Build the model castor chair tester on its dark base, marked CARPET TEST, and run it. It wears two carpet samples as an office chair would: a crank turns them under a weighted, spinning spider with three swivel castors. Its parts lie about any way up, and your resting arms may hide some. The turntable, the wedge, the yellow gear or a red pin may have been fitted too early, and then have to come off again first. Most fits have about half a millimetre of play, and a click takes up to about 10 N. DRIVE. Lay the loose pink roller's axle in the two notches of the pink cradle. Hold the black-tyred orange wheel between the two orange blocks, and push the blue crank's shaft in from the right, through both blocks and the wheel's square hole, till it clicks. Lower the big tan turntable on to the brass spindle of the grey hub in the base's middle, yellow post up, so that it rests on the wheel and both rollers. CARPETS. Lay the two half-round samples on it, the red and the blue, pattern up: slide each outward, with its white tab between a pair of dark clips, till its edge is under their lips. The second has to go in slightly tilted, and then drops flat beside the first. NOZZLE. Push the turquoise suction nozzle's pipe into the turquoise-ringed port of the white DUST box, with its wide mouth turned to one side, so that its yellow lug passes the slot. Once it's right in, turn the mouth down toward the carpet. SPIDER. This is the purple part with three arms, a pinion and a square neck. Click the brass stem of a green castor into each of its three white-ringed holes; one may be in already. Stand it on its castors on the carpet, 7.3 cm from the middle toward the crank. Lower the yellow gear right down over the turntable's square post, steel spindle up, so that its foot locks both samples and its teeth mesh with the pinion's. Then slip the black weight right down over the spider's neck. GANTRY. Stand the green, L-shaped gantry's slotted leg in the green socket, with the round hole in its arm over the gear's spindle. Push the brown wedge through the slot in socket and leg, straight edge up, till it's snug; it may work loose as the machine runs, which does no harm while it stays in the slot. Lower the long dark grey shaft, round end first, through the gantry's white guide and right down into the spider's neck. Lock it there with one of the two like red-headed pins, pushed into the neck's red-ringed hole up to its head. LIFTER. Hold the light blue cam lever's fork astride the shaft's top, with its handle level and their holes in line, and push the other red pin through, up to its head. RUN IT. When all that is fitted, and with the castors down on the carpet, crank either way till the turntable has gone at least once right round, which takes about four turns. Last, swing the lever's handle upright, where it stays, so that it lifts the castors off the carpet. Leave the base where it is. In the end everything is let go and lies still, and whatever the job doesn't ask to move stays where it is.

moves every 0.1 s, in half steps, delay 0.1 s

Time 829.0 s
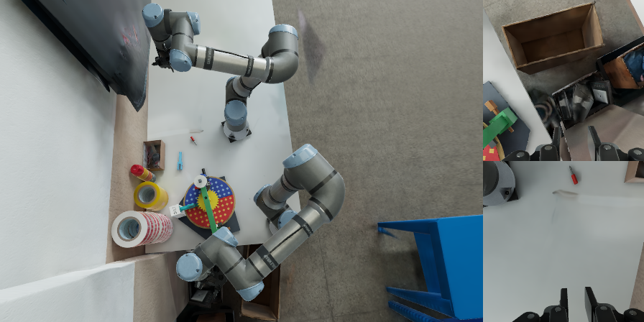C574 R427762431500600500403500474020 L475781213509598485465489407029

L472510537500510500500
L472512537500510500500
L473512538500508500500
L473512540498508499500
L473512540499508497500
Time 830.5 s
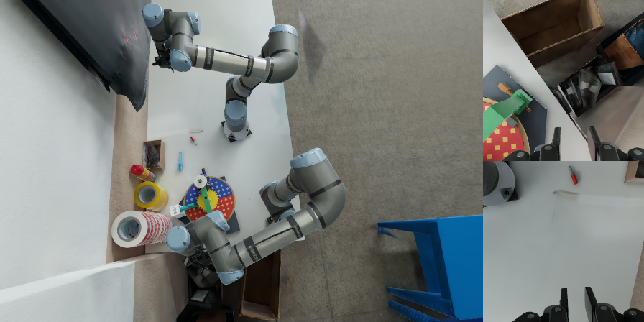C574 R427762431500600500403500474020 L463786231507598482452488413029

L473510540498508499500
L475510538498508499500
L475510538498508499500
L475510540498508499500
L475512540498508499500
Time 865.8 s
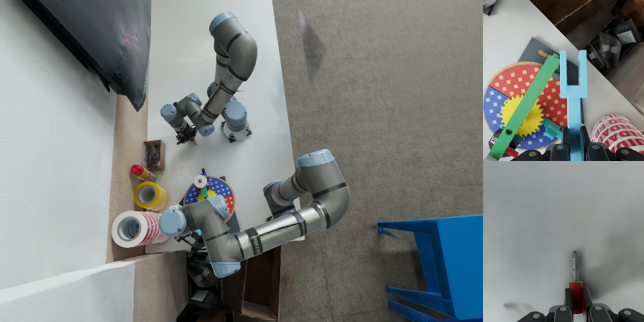C574 R433855380518598495417512446013 L459763255500600499436499423013

L511506537493542502490
L513506540493546502490
L513508540493548502490
L511506537494544500490
L513508540491546501490
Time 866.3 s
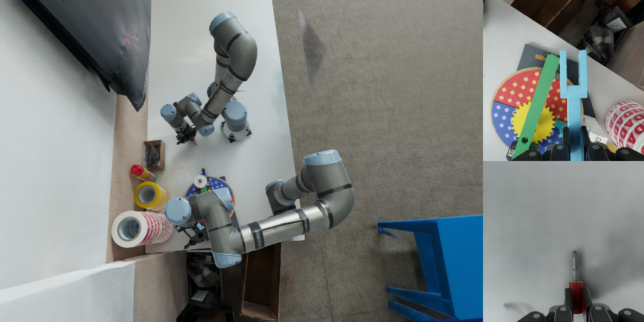C574 R433855380518598495417512446013 L460764261499600495420496440013

L512508542491546501490
L513506540491544501490
L512506542493546502490
L512506542493548502490
L511506539494544500490
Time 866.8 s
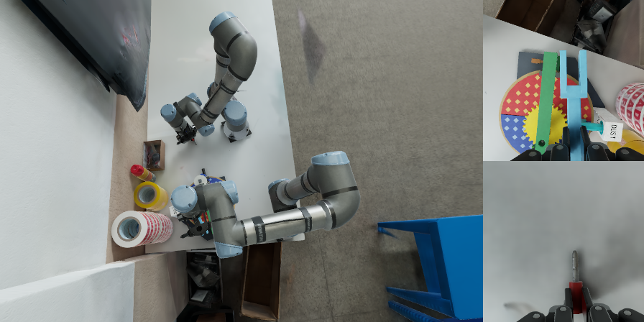C574 R433855380518598495417512446013 L462765267497600492408494460013

L513506540494546500490
L512508542491546501490
L511506539493544502490
R500488500 L510506535493540502490
R500476500 L509504530494536500490
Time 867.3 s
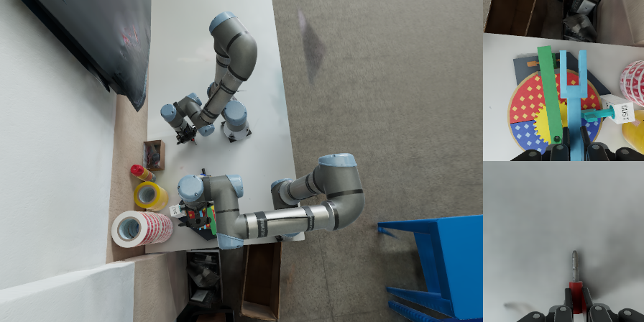C574 R433855380518598495417512446013 L464766273494599490402492481013

R501464498 L508504528494532500490
R499454497 L509504526496530501490
R499452497 L507504525496528501490
R500452494 L507504523496526501490
R501452490498502499490 L505504523496526501490
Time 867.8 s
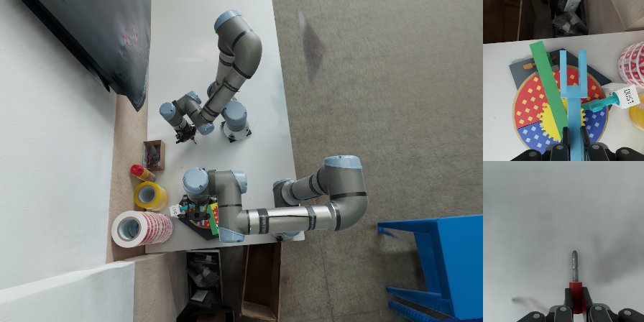C574 R433851380518598495417513446013 L465767277492599488400492499013

R502452486 L506504521496524501490
R503452484 L506504521496524501490
R503450482499502497490 L506502521496524501490
R503452482 L507502519497522501490
R504454480499502496490 L505502518497522501490
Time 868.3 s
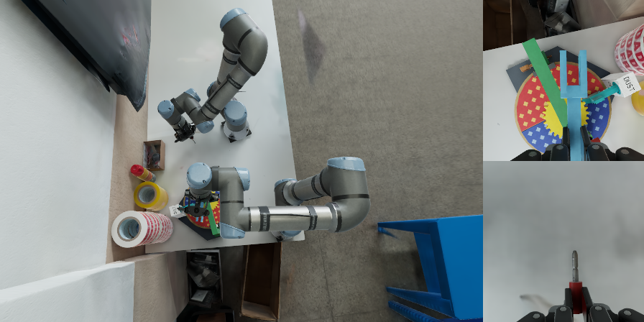C574 R434844379519598494416513447013 L466768281490599487401492512013

R507456477 L505502516497520501490
R508456475497504495490 L505502516497520501490
R508456473497504495490 L505502516497518501490
R508456473497504495490 L505502516497518501490
R508456473497504495490 L503502516496518501490
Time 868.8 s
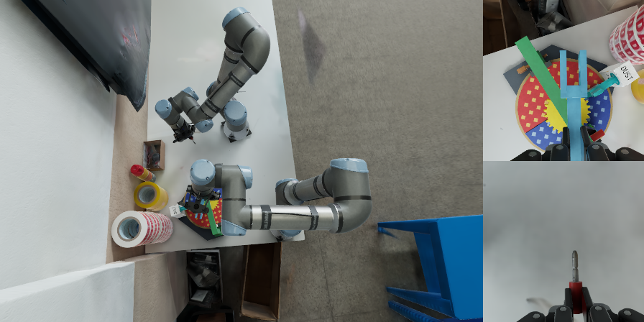C574 R435838376521598494416515448013 L467768283489598487403492523013

R508454473497504495490 L503502516496518501490
R508458473 L504502514496516501490
R508458473499504497490 L504502514497516501490
R508458473499504496490 L504502514497516501490
R509458471499504496490 L503502516497518501490
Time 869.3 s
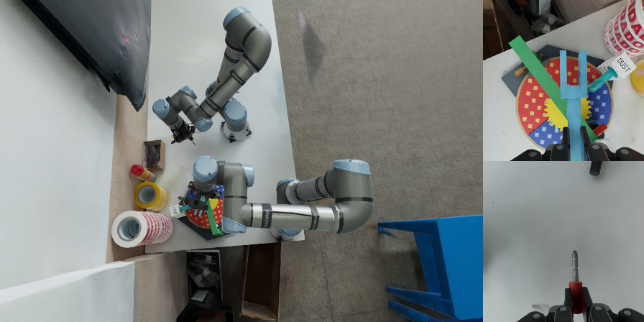C574 R436831372523597492415517449013 L468768286487598486406492533013

R509458471499504496490 L503502516497518501490
R510458469499504496490 L503502516497518501490
R510458469497504495490 L505502516497518501490
R510456469497504495490 L505502516497518501490
R509460471497504495490 L504502514497516501490
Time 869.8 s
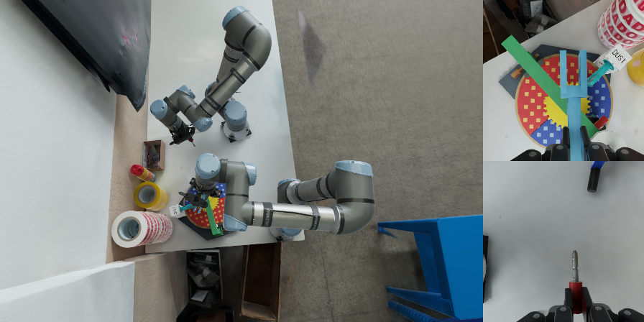C574 R438825368526596492415519451013 L468769288485598486409492541013

R509460471499504496490 L504502514497516501490
R509460471499504496490 L504502514496516501490
R510460469500504494490 L503502516496518501490
R510458469500504494490 L503502516496518499490
R510458468500504494490 L503502516498518499490
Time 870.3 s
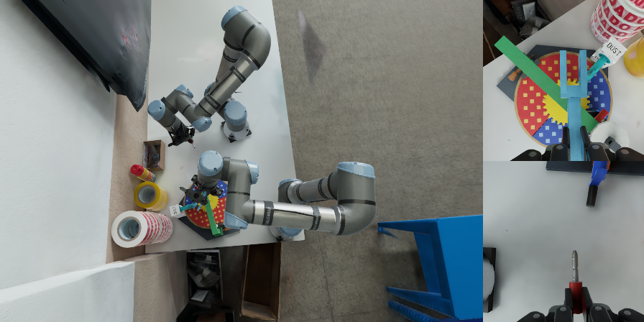C574 R439819364528596491414521453013 L469769290484598486413493549013

R510458468500504494490 L505502516498518499490
R512460468500506494490 L505502516497518501490
R511462470500504494490 L503502516497516501490
R511462470500504494490 L503502516497516501490
R510462469500504494490 L504502514497516501490
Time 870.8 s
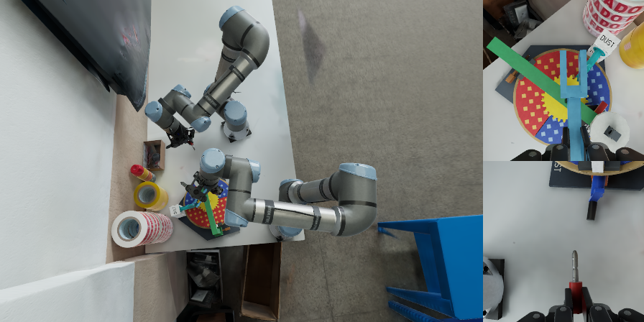C574 R441813359531595490414524455013 L470770293483598486418493557013

R510462469500504494490 L504502514497518501490
R510462468500506494490 L504502514497518501490
R510462468500506494490 L503502516497518501490
R513462466500506494490 L505502516497518501490
R513462466500504494490 L505502516496518501490
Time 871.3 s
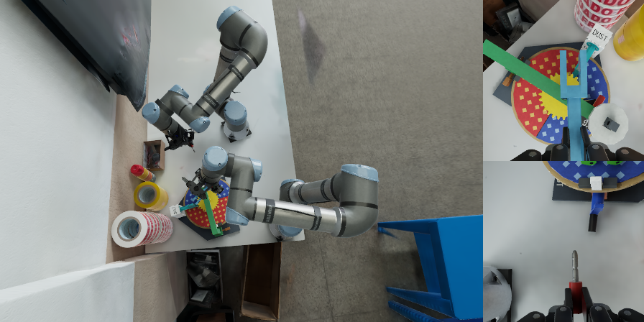C574 R442808355534594490414526457013 L470770295481597487423494563013

R512464468500504494490 L504502514496516501490
R512464468500504494490 L504502514496516501490
R510464468500504494490 L504502514497516501490
R511464466500504494490 L503502516497518501490
R511462466500504492490 L503502516497518501490
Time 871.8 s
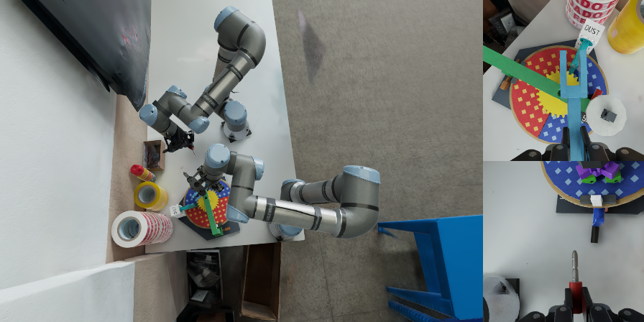C574 R444803350537592489414530459013 L471771297480597487429495571013

R513462466502504492490 L505502516498518499490
R513462464502506492490 L505502516498518499490
R513464464502506492490 L505502516498518499490
R513466466502506494490 L503502516497516501490
R513466466500504492490 L503502516497516501490
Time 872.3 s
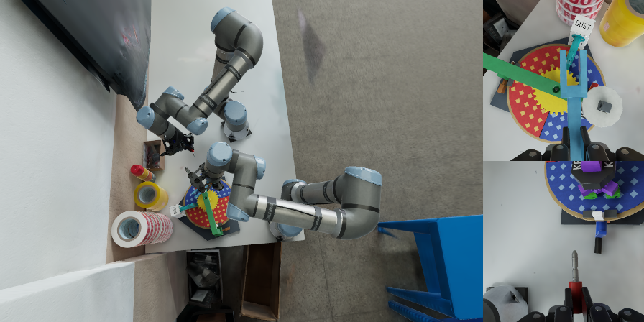C574 R446797345540591489414533462013 L472771300479597488436496577013

R513466466500504492490 L503502516497518501490
R513466464502504492490 L503502516497518501490
R514466462502504492490 L503502516497518501490
R514466462502506492490 L505502516497518501490
R514466462502506492490 L505502516497518501490
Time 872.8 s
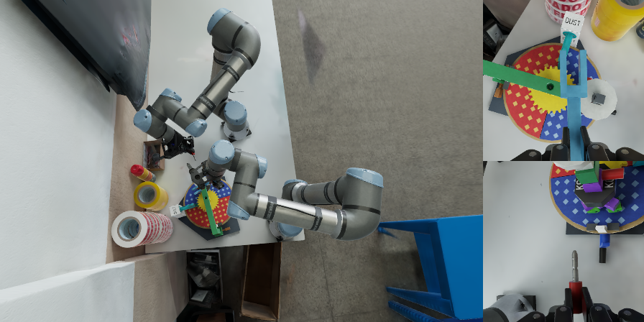C574 R448793340543589489414537464013 L472771302477597488443497582013

R512466462502506492490 L505502516497518501490
R511470464502504492490 L504502514497516501490
R511470464502504492490 L503502516497516501490
R514472462502504492490 L503502516496516501490
R514472461503504490490 L503504516496518501490
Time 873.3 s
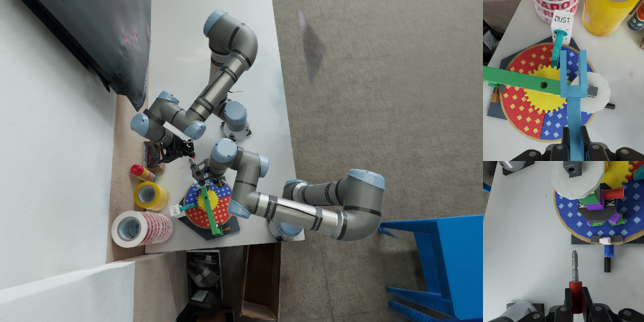C574 R450788335547588489415541467013 L473772305476596489451497587013

R514474461503504490490 L503504516496518501490
R514476462502504492490 L504506514498516499490
R513478464502504492490 L504504514498516499490
R512480468502504494490 L503504511498514499490
R511482470502504494490 L503504511498512499490
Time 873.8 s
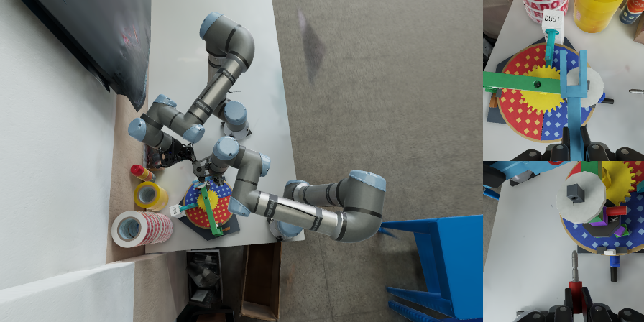C574 R452785329550586489416545470013 L474772307475596490459499591013

R510482474502504494490 L503504511497512501490
R508484475502504494490 L503504509497510501490
R506486481 L502502507499508502490
R506492481 L501506504500506500490
R505498483 L501508504
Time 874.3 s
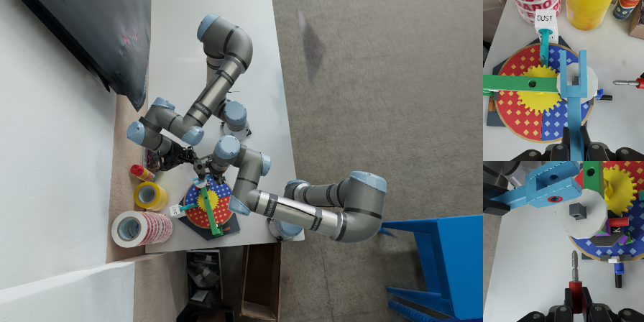C574 R453782326552585489417548472013 L474773308474596490464500593013

R505502483 L501512504500504500490
R505504485 L501514504
R505504485 L501514504500504500490
R504504487 L501514504
R506506489 L501512503
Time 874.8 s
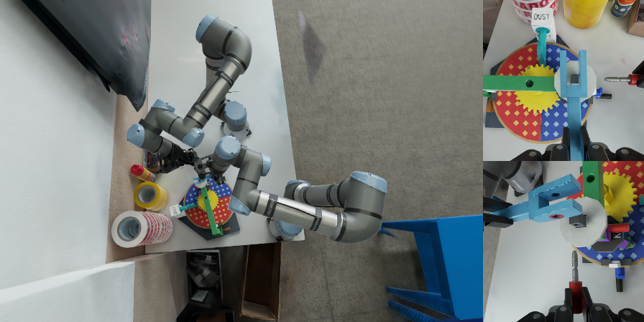C574 R454782323553584489417548472013 L474775309474596491466500594013

R505506491 L501512503500504500490
R505506491501500498490 L499510502
R505504491 L499508502
R503504490 L499508502
R502504492 L499508502
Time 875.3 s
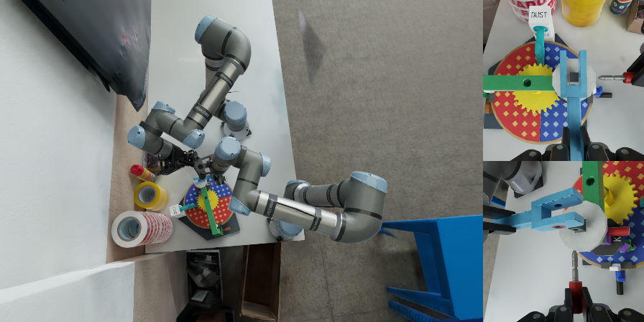C574 R454783322553584489417549472013 L474777309474596491467500594013

R502504492 L501508503499502502490
R502504492 L501508503
R502504492 L501508503
R504504493 L499506502
R504504493 L499506502498502499490
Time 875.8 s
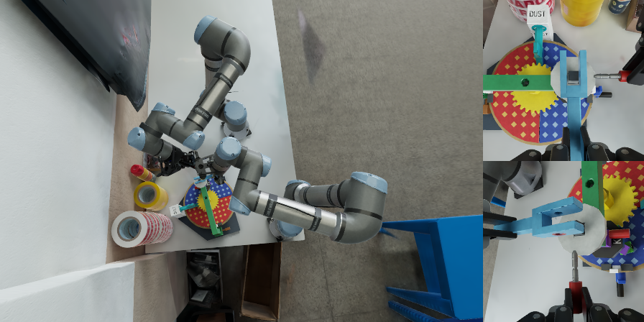C574 R454784321553584489417549472013 L475778309474596491468500595013

R505504491 L499506502
R502504492 L500506500
R502502494 L500506500
R501502496
hold
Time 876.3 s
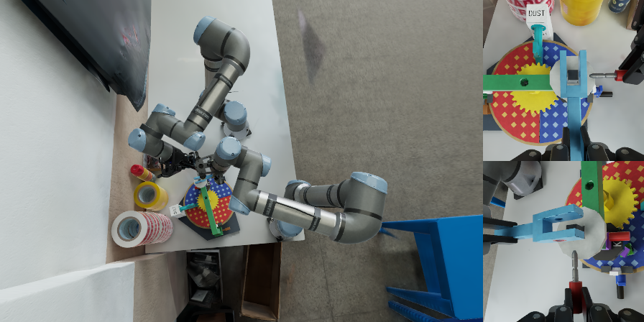C574 R455784320553584489417549472013 L475779310474596491468501595013

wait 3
L498502499
L498502499502502501490
L496504499
L496504499
L496504499503502499490
L496504499
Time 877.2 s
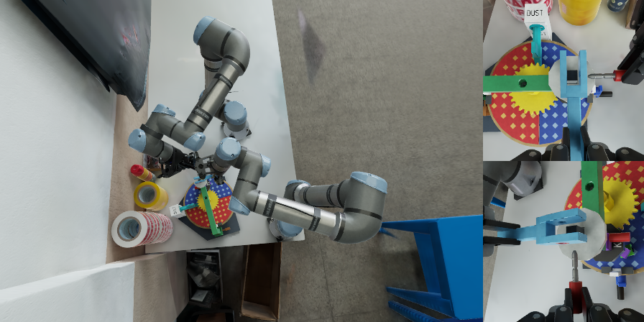C574 R455784320553584489417549472013 L474780310474596491469500595013

L498506499
L498506499
L498506499
L498506499
L500506500
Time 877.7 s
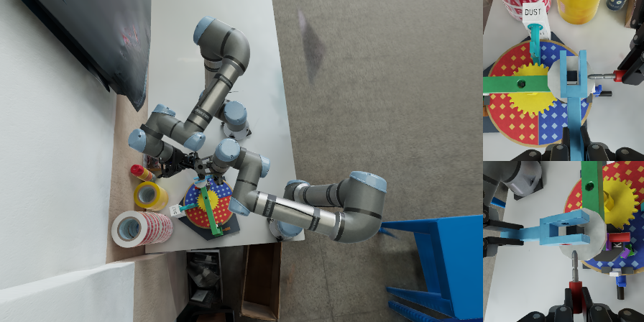C574 R455784320553584489417549472013 L474780310474596492470500595013

L500504500
L500506500
L500506500
L500508500
L500508500
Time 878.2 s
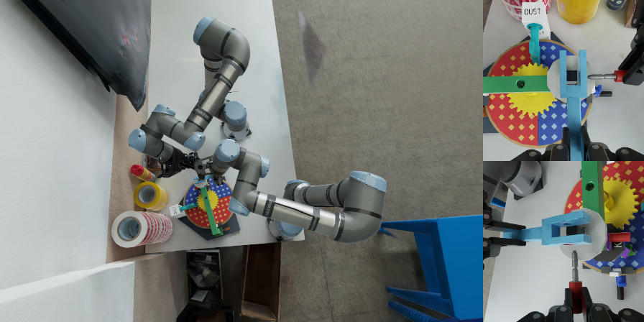C574 R455784320553584489417549472013 L474781310474596492470500595013

L500508500
L500508500
L500506500
L500506500
L500506500
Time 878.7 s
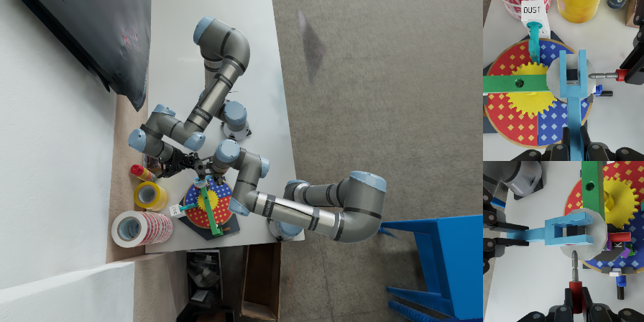C574 R455784320553584489417549472013 L474782310474596492470500595013

L500506500
L500508500
L500508500
L500508500
L500506500
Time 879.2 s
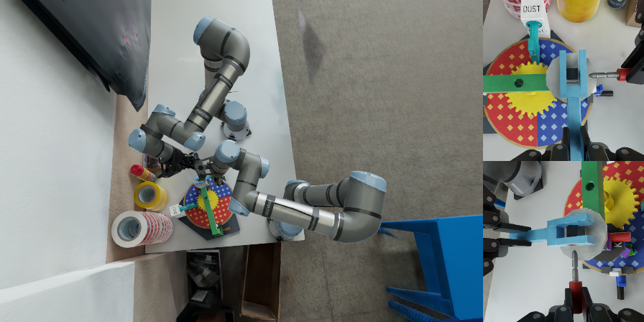C574 R455784320553584489417549472013 L474783310474596492470500595013

L500506500
L500506500
L500506500
L500504500
hold
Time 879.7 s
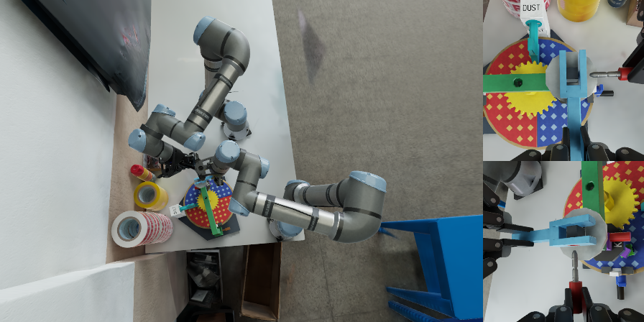C574 R455784320553584489417549472013 L474784310474596492470500595013

hold
hold
hold
hold
L500500500498498499490
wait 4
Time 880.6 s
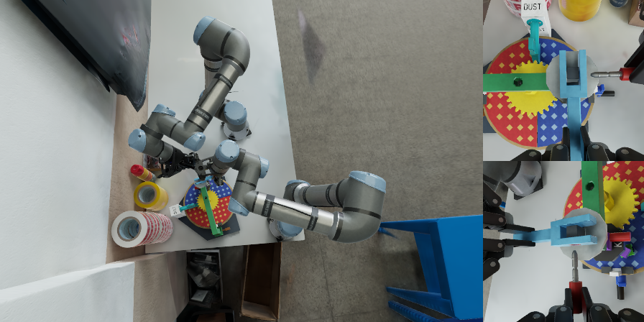C574 R455784320553584489417549472013 L474785310475596491469500595013

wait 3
R502498494502502501490
R504498489
R504498487
R504498487
R504498489
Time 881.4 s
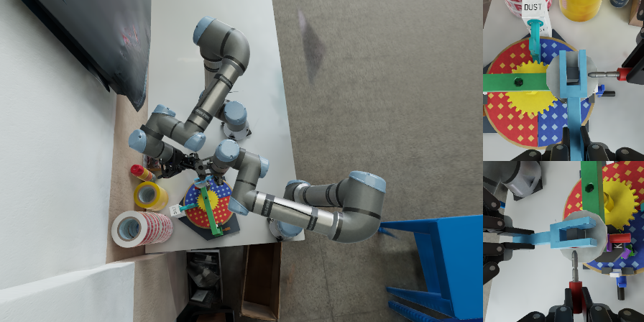C574 R455784319553584489417549473013 L474785310475596491469501595013

R502500488
R502500488
R502500488
R504500489
R504500489
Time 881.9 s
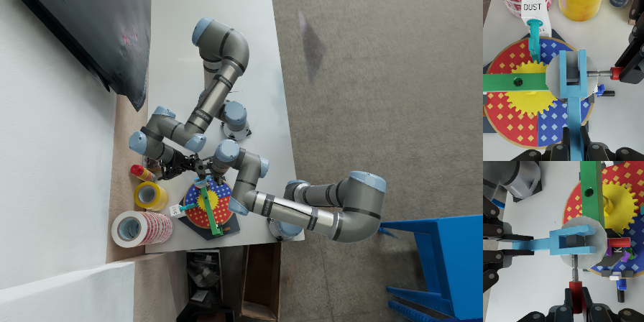C574 R456784317553584490417549473013 L474785310475596491469501595013

R504500489
R503500490
R503500490
R503500490
R504500489
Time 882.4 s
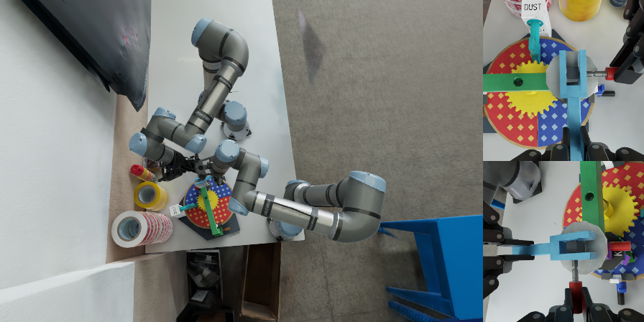C574 R456784316553584490417549473013 L474785310475596491469501595013

R504500489
R504500489
R504500489
R504500489
R504498489
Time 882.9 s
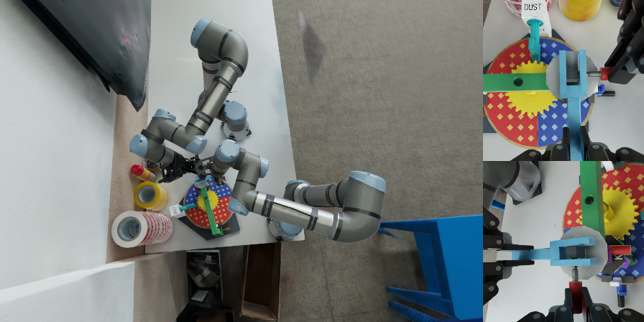C574 R456784315553584490417549474013 L474785310475596491469501595013

R504498489
R504498489
R504498489
R504498489
R503500490
